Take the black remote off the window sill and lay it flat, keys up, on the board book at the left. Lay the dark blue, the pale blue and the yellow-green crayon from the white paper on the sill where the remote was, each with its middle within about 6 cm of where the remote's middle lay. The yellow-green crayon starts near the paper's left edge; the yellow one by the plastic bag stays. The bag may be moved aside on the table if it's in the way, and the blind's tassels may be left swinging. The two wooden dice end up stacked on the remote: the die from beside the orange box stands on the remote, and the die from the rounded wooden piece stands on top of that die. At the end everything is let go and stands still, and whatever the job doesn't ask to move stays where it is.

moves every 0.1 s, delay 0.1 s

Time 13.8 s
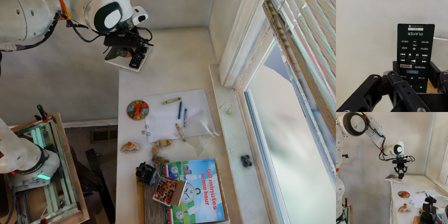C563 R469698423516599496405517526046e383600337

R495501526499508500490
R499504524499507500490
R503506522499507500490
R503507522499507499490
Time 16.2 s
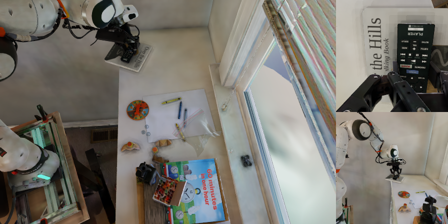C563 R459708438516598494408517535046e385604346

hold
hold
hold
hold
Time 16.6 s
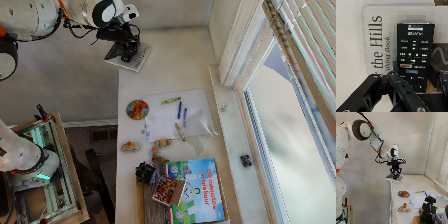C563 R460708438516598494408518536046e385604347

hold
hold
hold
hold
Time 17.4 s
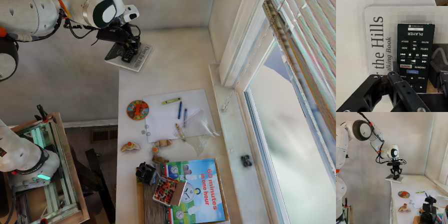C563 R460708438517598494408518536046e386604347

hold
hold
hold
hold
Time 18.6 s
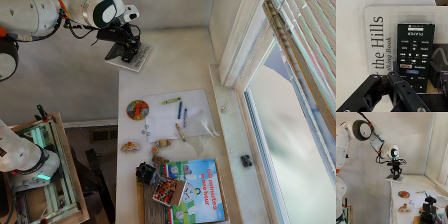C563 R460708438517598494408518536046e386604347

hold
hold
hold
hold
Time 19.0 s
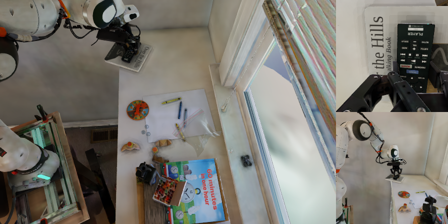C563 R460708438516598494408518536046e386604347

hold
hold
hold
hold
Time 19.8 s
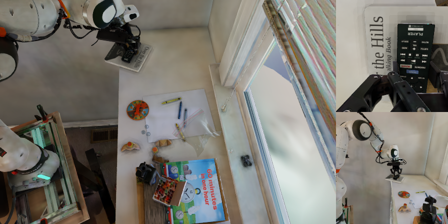C563 R460708438516598494408517535046e385604347

hold
hold
hold
hold
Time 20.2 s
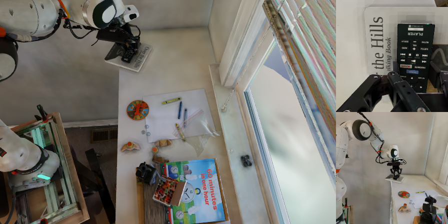C563 R460708438516598494408517535046e385604347

hold
hold
hold
hold
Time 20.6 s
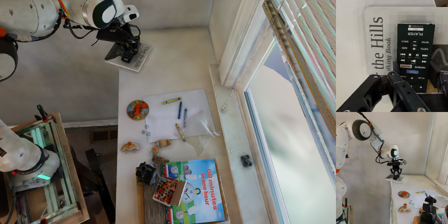C563 R460708438516598494408517535046e385604347

hold
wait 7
R500500500499501500520
R500500500499501500520
R500500500499501500520
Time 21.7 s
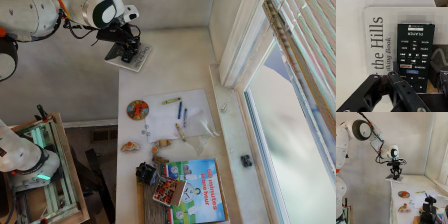C563 R460708438516599494408517536049e385604347

R501499501500500500514
R502497503500500500505
R502497503
R502497503
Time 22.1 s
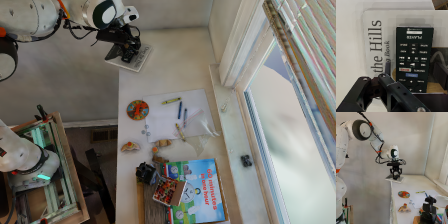C563 R459709437516599493408517536066e385604347

R502497503
R502497503
R502498502
R501499502
hold
R501483501
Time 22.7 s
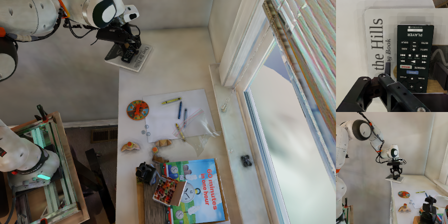C563 R460707437516599494408517536066e385604346

R501466500
R506462493501502499500
R510465486502504499500
R517479473503508499494
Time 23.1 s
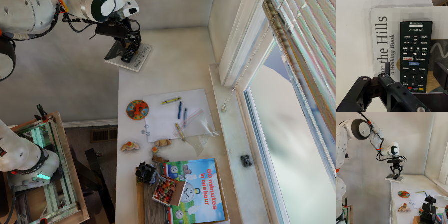C563 R461700438516598493409517538066e385603345

R523492464504511500494
R527501458505514500492
R527506455505515500500
R526506456506515499493
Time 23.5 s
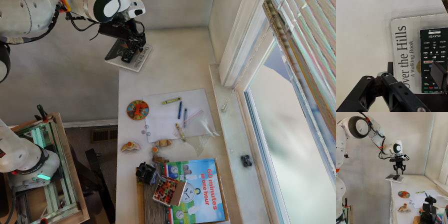C563 R468696429515599494414516548058e385602342

R524506458507514498500
R523505459507514497493
R523505459507514497500
R522504459507515497494
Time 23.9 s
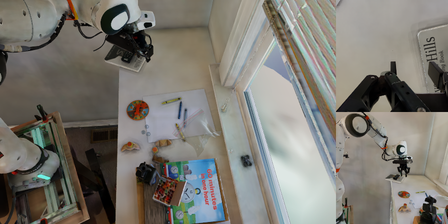C563 R478698418515599496422514561051e386601338

R523504459507515498500
R523504459507515498493
R524504459507514498500
R524505459507514497493
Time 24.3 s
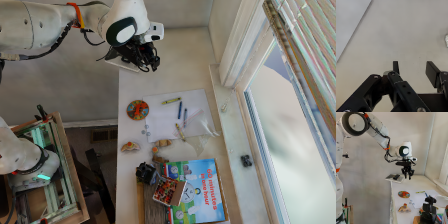C563 R486698406515599498432511572044e386600335

R524505460506515497500
R524505460506515497493
R524504461506515497500
R524504461507515497494
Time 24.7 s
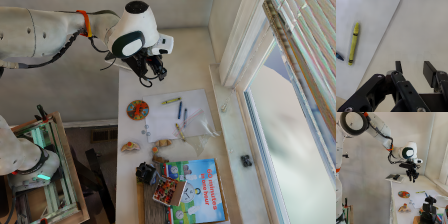C563 R495700395516599500443509582036e388600332

R525505461507515497500
R524506463506514497493
R521506467505512497500
R518506473504510498500
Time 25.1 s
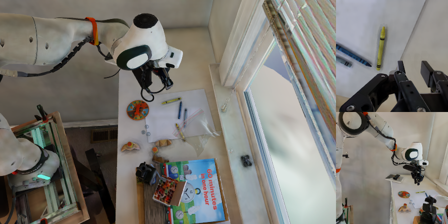C563 R503700383517599503456504590029e389600330

R512506483503507498500
R511506487503506498500
R511506489503505497500
R512506488503505497500
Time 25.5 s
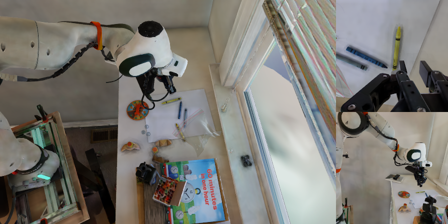C563 R506700378517598504463502593027e390600329

R512505488502505497500
R511505488502504498500
R510505489502504498500
R510504490502504498500
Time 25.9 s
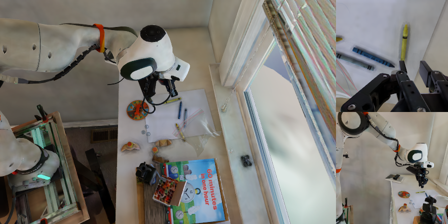C563 R508701375517598505466501594027e391600329

R511504490502504497500
R510504493501503497500
R508504495501502497500
R506504497
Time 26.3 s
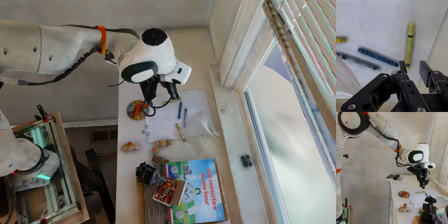C563 R510701373518598506469500595027e391600328

R506503498
R505503498
R505503498
R504504497
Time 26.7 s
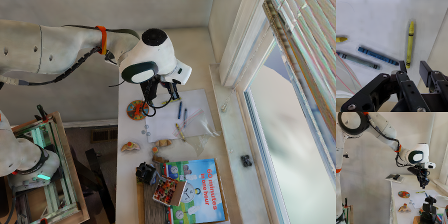C563 R511701373519598506470500595027e392600328

R502503497
R500502498
R498501499
R498500500
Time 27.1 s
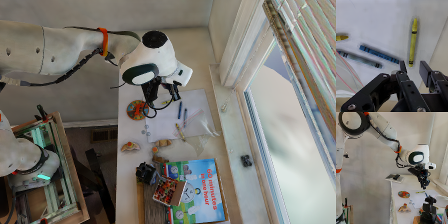C563 R512702372520598506470500595027e392600329

R498499500
R498499500
R498498500
R498498500
R498498500
R498498500
R498498500
R498499500
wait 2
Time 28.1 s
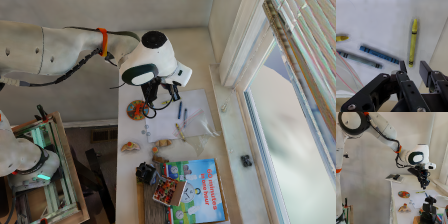C563 R512702372520598506470500595027e392600328

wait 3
R497508502
R494514503
R492518503
R494514503
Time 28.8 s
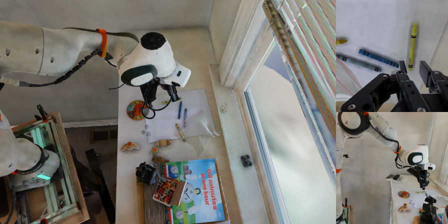C563 R510704372520598506470500595027e392600328

R497513502
R500511502
R501511502
R501512502
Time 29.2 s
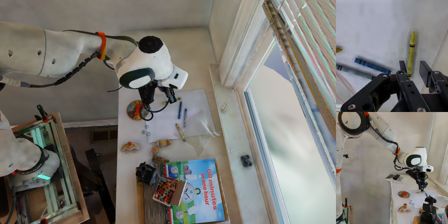C563 R508707372520598506469500595027e392600329

R502512502
R502513502
R503512503
R504510503
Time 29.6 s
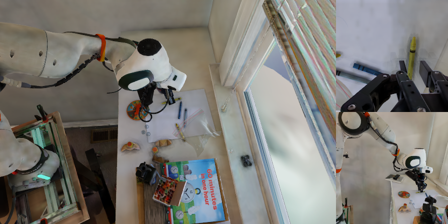C563 R507710372520598507469500595027e392600329

R505507503
R506506503
R506505503
R505504502
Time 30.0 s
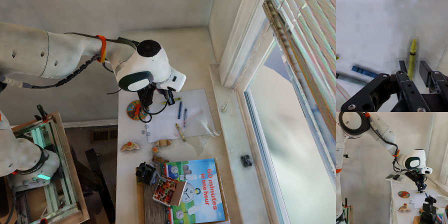C563 R507711372520598506470500595027e392600329

R505503502
R504501502
R504499502
R503498501
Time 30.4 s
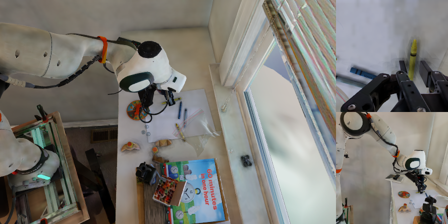C563 R508712373520598506470500595027e393601330

R502498501
hold
hold
hold
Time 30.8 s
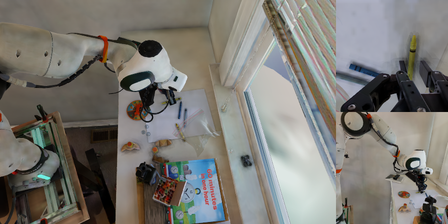C563 R509712373521598507470500595027e393601330

R498500499
hold
hold
hold
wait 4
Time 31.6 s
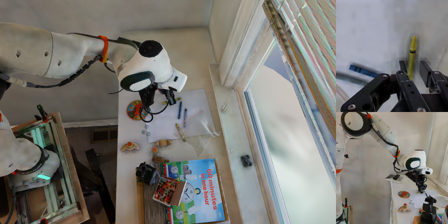C563 R508712373520598506470500595027e393601330

hold
R500499500500500501473
R500499500500500501473
R500499500500500500475
R501500499500500500485
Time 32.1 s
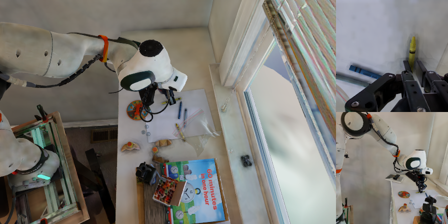C563 R508712373519598506470500595011e393601330

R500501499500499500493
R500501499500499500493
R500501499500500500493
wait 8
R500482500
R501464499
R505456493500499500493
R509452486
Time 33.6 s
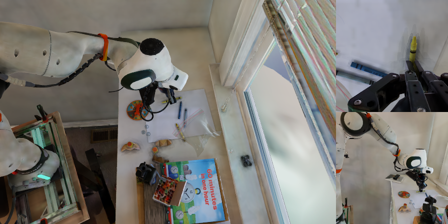C563 R509709373519598506470500596004e393601329

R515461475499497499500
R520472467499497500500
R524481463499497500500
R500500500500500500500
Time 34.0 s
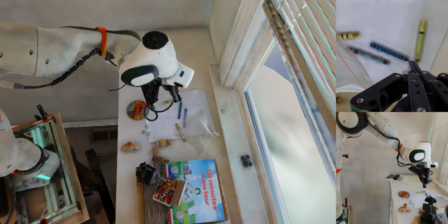C563 R513698367520598507469500595000e391600327

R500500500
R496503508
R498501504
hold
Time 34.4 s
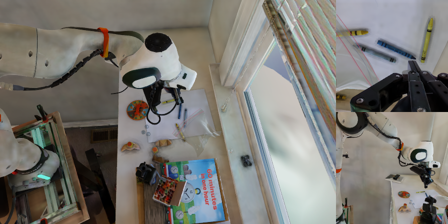C563 R514697365519598507467499594000e391600326

hold
R494506507500502500514
R488512515500503499511
R483517521500503499519
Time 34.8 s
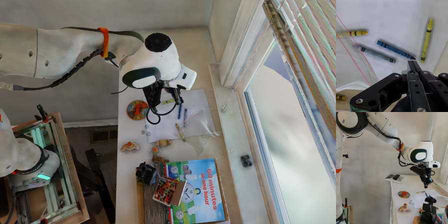C563 R513698366519598507468499595006e391600326

R481520524500504498510
R486514517499503498508
R493515510499502498500
R500515504498502497500
